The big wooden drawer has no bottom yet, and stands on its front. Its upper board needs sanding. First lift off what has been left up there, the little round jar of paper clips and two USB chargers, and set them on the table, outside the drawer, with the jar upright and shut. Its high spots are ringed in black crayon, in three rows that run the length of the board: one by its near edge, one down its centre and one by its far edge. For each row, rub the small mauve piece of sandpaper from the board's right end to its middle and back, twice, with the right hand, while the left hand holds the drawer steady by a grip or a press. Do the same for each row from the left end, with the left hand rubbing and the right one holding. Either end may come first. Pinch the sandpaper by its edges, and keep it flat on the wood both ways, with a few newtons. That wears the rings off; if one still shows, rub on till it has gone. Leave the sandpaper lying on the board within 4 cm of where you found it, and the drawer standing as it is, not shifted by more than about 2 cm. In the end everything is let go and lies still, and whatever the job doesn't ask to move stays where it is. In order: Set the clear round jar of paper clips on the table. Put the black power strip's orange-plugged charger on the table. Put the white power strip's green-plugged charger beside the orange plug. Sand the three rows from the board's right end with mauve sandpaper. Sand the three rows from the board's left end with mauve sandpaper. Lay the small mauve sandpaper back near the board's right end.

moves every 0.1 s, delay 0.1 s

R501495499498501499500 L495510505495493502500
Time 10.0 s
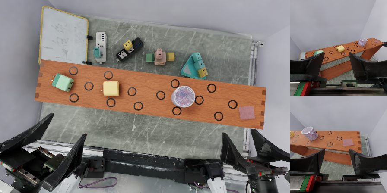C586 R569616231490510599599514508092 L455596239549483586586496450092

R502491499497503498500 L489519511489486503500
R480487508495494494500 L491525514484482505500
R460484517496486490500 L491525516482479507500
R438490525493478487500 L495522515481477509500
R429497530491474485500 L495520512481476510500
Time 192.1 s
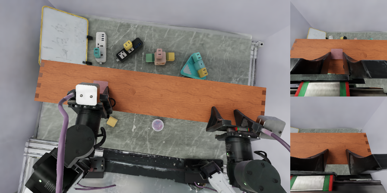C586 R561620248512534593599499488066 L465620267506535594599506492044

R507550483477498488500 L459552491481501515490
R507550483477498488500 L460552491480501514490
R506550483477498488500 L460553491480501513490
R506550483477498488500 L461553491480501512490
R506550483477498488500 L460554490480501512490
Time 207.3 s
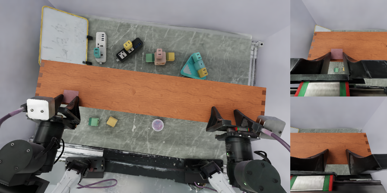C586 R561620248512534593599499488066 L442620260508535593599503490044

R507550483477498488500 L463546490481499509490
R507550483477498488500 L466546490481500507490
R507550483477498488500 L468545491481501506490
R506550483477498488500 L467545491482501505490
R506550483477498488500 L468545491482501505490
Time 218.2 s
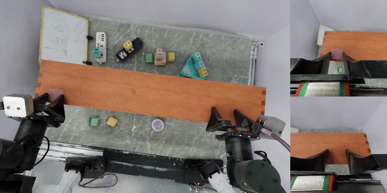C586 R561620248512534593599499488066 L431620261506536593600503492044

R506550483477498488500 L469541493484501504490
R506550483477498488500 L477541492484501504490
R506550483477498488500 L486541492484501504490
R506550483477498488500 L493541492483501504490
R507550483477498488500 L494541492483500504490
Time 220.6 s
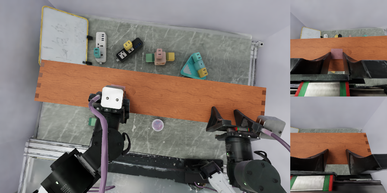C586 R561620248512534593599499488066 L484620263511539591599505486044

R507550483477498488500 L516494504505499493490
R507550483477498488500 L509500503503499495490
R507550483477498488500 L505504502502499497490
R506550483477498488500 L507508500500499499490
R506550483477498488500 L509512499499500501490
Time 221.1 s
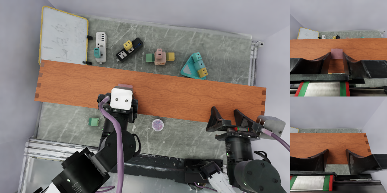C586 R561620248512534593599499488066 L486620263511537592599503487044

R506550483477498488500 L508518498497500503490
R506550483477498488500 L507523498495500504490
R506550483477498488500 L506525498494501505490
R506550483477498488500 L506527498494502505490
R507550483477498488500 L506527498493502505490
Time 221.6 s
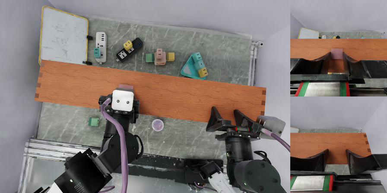C586 R561620248512534593599499488066 L487620263510536593599503488044

R507550483477498488500 L506527498493502505490
R507550483477498488500 L505526499493502506490
R506550483477498488500 L505526499493502506490
R506550483477498488500 L505526499493502506490
R506550483477498488500 L505526499493502506490
R507550483477498488500 L505526499493502506490
R507550483477498488500 L505526499493502506490
R506550483477498488500 L505526499493502506490
R506550483477498488500 L505526499493502506490
R506550483477498488500 L505526499493502506490
R507550483477498488500 L505526499493502506490
R506550483477498488500 L505526499493502506490
R506550483477498488500 L505526499493502506490
R506550483477498488500 L516546493487506508490
R507550483477498488500 L527567487481510510490
R507550483477498488500 L539566485481512507490
R507550483477498488500 L550562483482514503490
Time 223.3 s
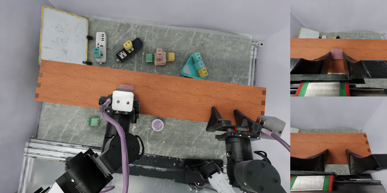C586 R561620248512534593599499488066 L487620263509535593599501490044

R506550483477498488500 L552560482482514504490
R506550483477498488500 L551559482482514506490
R506550483477498488500 L549559483482514507490
R506550483477498488500 L546559483482514507490
R506550483477498488500 L542560482482513508490
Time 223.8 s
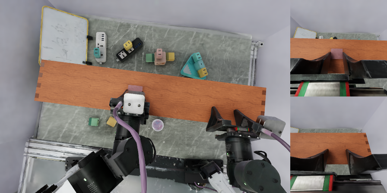C586 R561620248512534593599499488066 L495620262511533594599499489044

R507550483477498488500 L540561482481513509490
R507550483477498488500 L510558488481506518490
R507550483477498488500 L481556493482500527490
R506550483477498488500 L460554494482497531490
R506550483477498488500 L442553495482495534490
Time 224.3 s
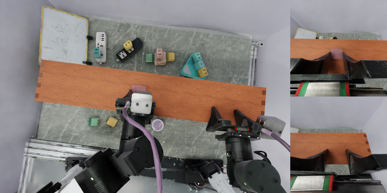C586 R561620248512534593599499488066 L497620262509533594599501490044

R506550483477498488500 L439557494480496534490
R506550483477498488500 L433558494480496534490
R506550483477498488500 L433559494479496533490
R507550483477498488500 L438559493479496531490
R507550483477498488500 L474562490479503522490
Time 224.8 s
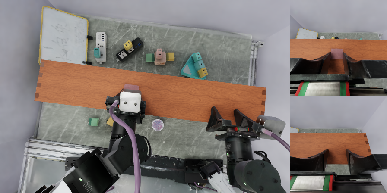C586 R561620248512534593599499488066 L490620263510534593599501488044

R507550483477498488500 L508564486480509513490
R506550483477498488500 L529564483481511510490
R506550483477498488500 L546563481481513506490
R506550483477498488500 L550560481482512506490
R506550483477498488500 L556559480482513506490
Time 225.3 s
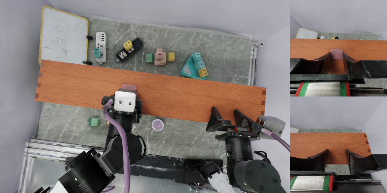C586 R561620248512534593599499488066 L491620263511533594599500489044

R506550483477498488500 L554559480482512507490
R507550483477498488500 L549560481481512508490
R507550483477498488500 L541560481481512508490
R507550483477498488500 L534560482481512507490
R506550483477498488500 L528560482481512508490
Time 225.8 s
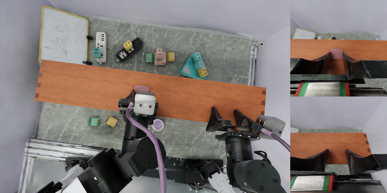C586 R561620248512534593599499488066 L499620262511533594599500489044

R506550483477498488500 L527560482481512508490
R506550483477498488500 L527560482481512508490
R506550483477498488500 L527560482481512508490
R506550483477498488500 L527560482481512508490
R507550483477498488500 L527560482481512508490
R507550483477498488500 L511514491492506501490
R507550483477498488500 L495467499504499493490
R506550483477498488500 L490470496501498498490
R506550483477498488500 L485476493498498502490
R506550483477498488500 L488482480498497503490
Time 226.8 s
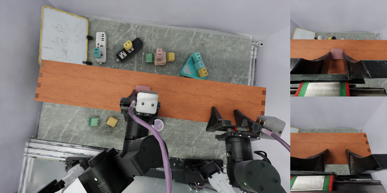C586 R561620248512534593599499488066 L499618261511536593599502488044

R506550483477498488500 L494490468498497504490
R506550483477498488500 L506493466500499501490
R507550483477498488500 L514489471503500496490
R507550483477498488500 L506485486504498494490
R507550483477498488500 L499482496505496493490
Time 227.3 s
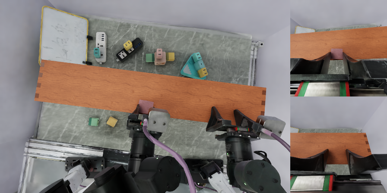C586 R561620248512534593599499488066 L504619249513541590598507482044

R506550483477498488500 L493482503505495494490
R506550483477498488500 L493482504505496494490
R506550483477498488500 L494482503505496495490
R506550483477498488500 L494482503505496494490
R506550483477498488500 L494482503505496494490
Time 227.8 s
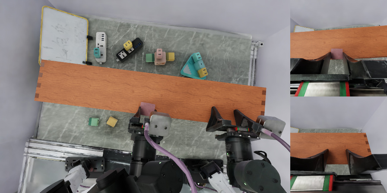C586 R561620248512534593599499488066 L503619249512540591598507484044

R507550483477498488500 L496484503504497495490
R507550483477498488500 L497486502503499495490
R507550483477498488500 L498489501503499496490
R506550483477498488500 L499495501
R506550483477498488500 L498497500
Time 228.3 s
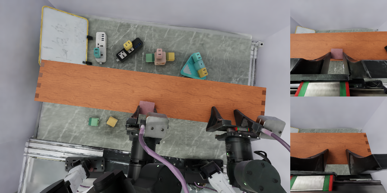C586 R561620248512534593599499488066 L503615250511536593599503487044

R506550483477498488500 L498498499
R506550483477498488500 L498500499
R506550483477498488500 L499502499
R507550483477498488500 L500504500
R507550483477498488500 L500504500
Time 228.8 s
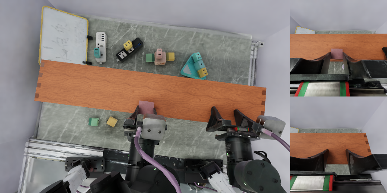C586 R561620248512534593599499488066 L502614250512535593599502487044

R507550483477498488500 L500505500
R506550483477498488500 L500504500
R506550483477498488500 L500503500
R506550483477498488500
R506550483477498488500
R506550483477498488500
R504515491491499495500 L500502504500495502490
R502480499505500502500 L500504508501489503490
R502469499505500502500 L508503513503487501490
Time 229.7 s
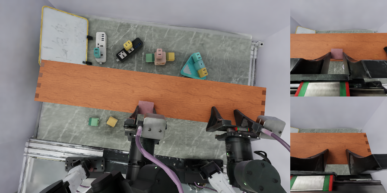C586 R561620248512534593599499488066 L502614250509535593599502489044

R501461499504500502500 L518507516503488499490
R501465498504500502500 L520512513502493499490
R502477496 L519512509502497498490
R503493495 L509511502501499499490
R503497496 L504512500500499501490
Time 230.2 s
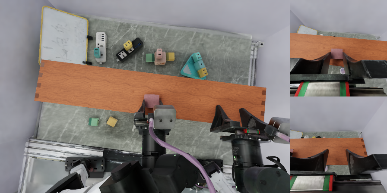C586 R561612249511531594599501488066 L508617255501532595600502498044

R502495497 L501508497499499501523
R502494497 L499499497501499499523
R502493498 L499499497500500499520
R501494499 L499499497
R500496499 L500499497
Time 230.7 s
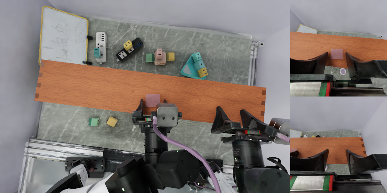C586 R561611248511531594599501488066 L508620255500533594600503499066

L500499497
L500499497
L494500494498500504500
L488500492496500509500
L492488495498501506500
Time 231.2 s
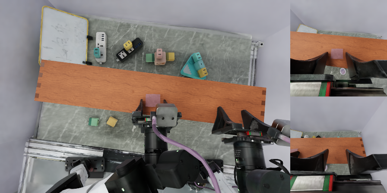C586 R561611248511531594599501488066 L506619255500534594600504499066

L499477500500501501500
R496500501500503500526 L505475505503503495526
R491500502500505501526 L506480508505506494526
R471501504500504501518 L495493504503508498518
R455503505 L484489501504510498500
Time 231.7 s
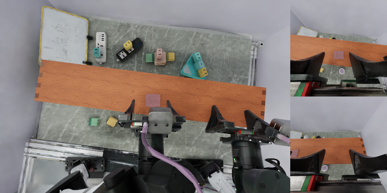C586 R558610249513531594599501486091 L505612254504531595600500496092

R438505506499500501500 L469483498504513497500
R430505507499499500500 L463482495504515498500
R427505507499498499500 L455488492503519501500
R426504507499497499500 L452494491502522503500
R433504506499497499500 L450501490501523505500
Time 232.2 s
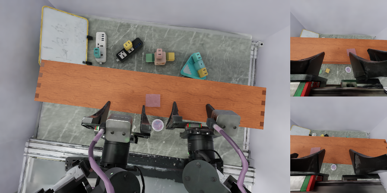C586 R526612253504533594600500496091 L483608251515529595599498485092

R440503506499497500500 L451502489500523505500
R456504504500498500500 L460502490500522504500
R468504503501499501500 L468503492500521503500
R484511500500500499500 L475505495499519503500
R492513498499500498500 L479507498499517503500
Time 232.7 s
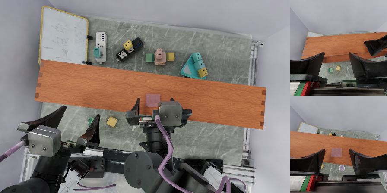C586 R507614256499534594600499501091 L455606248524527593597498475092

R497509498 L482506502499511503500
R498509499 L483505505499506503500
R499508499 L495505506499506503500
R499508499 L503505507498506503500
R499507499 L510506506498507502500
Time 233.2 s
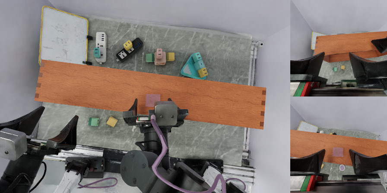C586 R506615256499535594600499501091 L445605248525526593597499475092

R499506499 L510506506498506502500
R499504499 L509505507499505502500
L508505507499505502500
L507504507499505502500
L506502505499503501500
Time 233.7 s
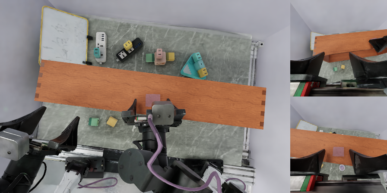C586 R506617256500535594600498501091 L446606247528527592596499471092

R502499500 L503501504
R501498499 L501499503
R501499499 L499496500
R502498499 L499495499
R502498499 L499494498
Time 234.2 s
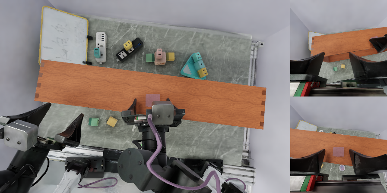C586 R506617256500535594600498501091 L448608249529530591595500470092

R501498499 L499495498
R501498499 L499495498
R501498499 L499495498
R501498499 L500496499
R501498499 L500497500
R501498499 L500497501
L499498501
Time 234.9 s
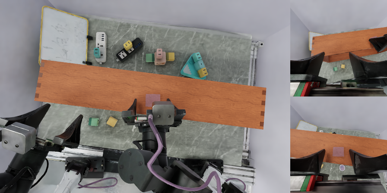C586 R506617256500535594600498501091 L447608249529529591595500470092

L499497501
L500498501
L500498501
hold
hold
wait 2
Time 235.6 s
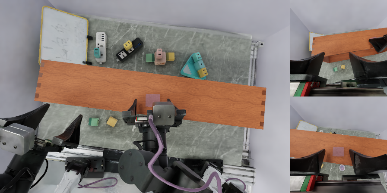C586 R506617256500535594600498501091 L447607249529528591595500470092

hold
hold
hold
hold
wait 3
R500503501500501500483
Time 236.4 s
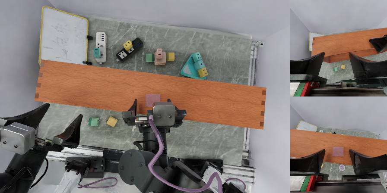C586 R506617256500535594600498501091 L447607249529528591595500470092

R501505502500501500483
R501507502500501500478
R502509503500501500489
R502510503500501500489
R501509504500501500495
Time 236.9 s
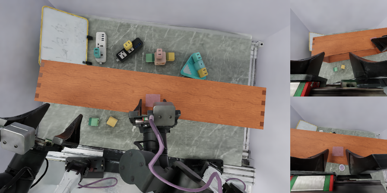C586 R506618255500535594600497501064 L447607249529528591595500470092

R500508504
R500508504
R500509503
R501508503
R501508503
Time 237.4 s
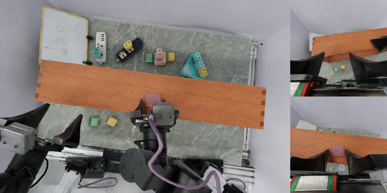C586 R506619256500535594600497501061 L447607249529528591595500470092

R501507504
R500507504500501500491
R500507504500501500491
R500507503500501500467
R500507503500501500473
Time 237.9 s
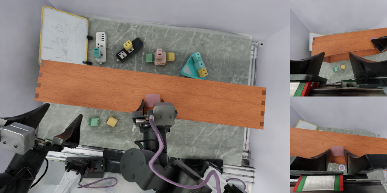C586 R506619256500535594600498501045 L447607249529528591595500470092

R500507503500501500481
R500505503
R500505502
R500505502
R500505501
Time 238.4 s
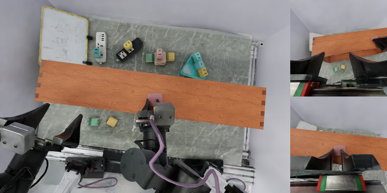C586 R506620256500534594600499500026 L447607249529528591595500470092

R504502499497500495500
R508500496495500492500
R504489499497500495500
R497480502500500500500
R495484504
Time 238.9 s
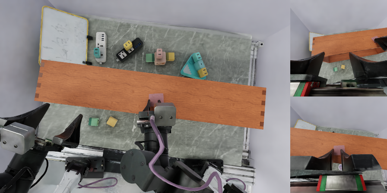C586 R507616255501535594600497500026 L447607249529528591595500470092

R497492503
hold
R499502501
R499501502
R499500502
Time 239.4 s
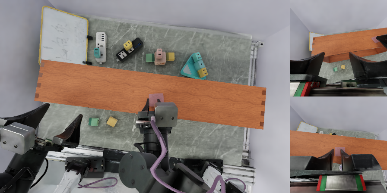C586 R506614256501534594600498500026 L447607249529528591595500470092

hold
hold
hold
hold
R498501500500500501540
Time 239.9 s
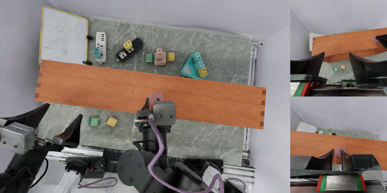C586 R506614256501534594600497500026 L447607249529528591595500470092

R497502501501500502540
R498503500501500502540
R498505500500500501528
R500505499500500501523
R501504499500500501511
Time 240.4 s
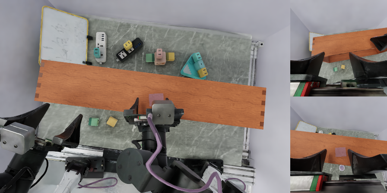C586 R506615257501535594600497500091 L447607249529528591595500470092

R501504499
R501501499
R501498498
R501498498
R501498498
R501498498
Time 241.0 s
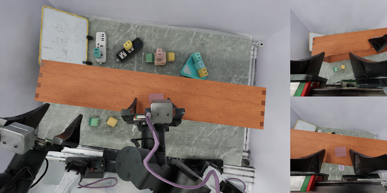C586 R506617257502536593600496500091 L447607249529528591595500470092

R501497498
R502495498
R501495499
R501497499
hold
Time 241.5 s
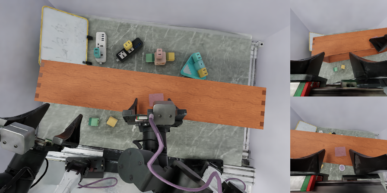C586 R507616256501534594600498499091 L447607249529528591595500470092

R499503500
R498503500
R499502500
R499502500
R499502500
R499502500
R499502500
R499502500
R499502500
R499502500
R499502500
R499502500
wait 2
R502504501500497499483
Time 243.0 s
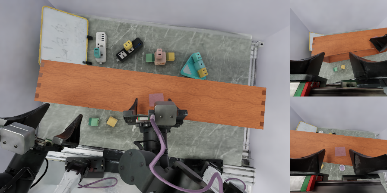C586 R507616256501534594600498499091 L447607249529528591595500470092

R504506502500495499483
R507507503500494500477
R510497503502494502489
R510496503502494501489
R507497502502495500500
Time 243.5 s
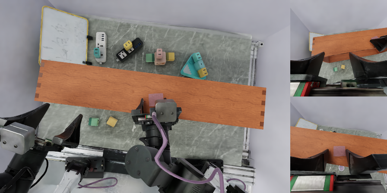C586 R508620257496536593600498505064 L447607249529528591595500470092

R504498502502496500500
R504499501
R504500501
R504501501
R504502501
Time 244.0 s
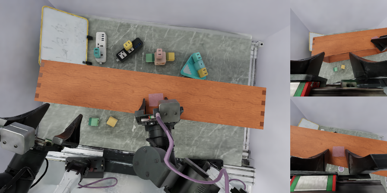C586 R508620257493534594600499507062 L447607249529528591595500470092

R504503501
R504504501499500499490
R504504501499500498490
R503504501499499498467
R503504500499499498473
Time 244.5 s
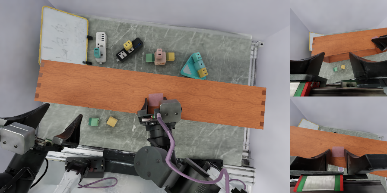C586 R509620257493534594600499507044 L447607249529528591595500470092

R502504500499499499482
R502504500499499499483
R502504500499499499483
R502504500499499498483
R506502498497500495490
